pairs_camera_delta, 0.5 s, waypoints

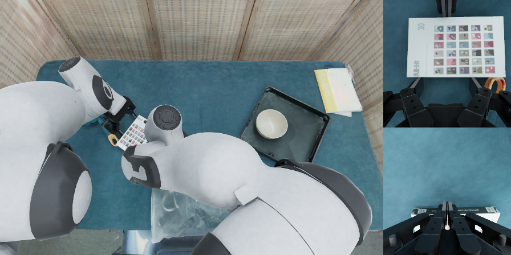R -147 47 872, -27 22 94, -51 79 -33, 1. L -252 -12 903, 26 50 82, -53 79 -31, 70. Camera 863, 1 -37 -93

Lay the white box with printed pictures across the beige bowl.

R: position x=+9 y=-40 z=-64 rotation rx=+1.0 ry=-1.1 rz=+0.8 grip=-1 | L: position x=+45 y=-13 z=-59 rotation rx=-1.3 ry=+0.3 rz=-0.6 grip=+1
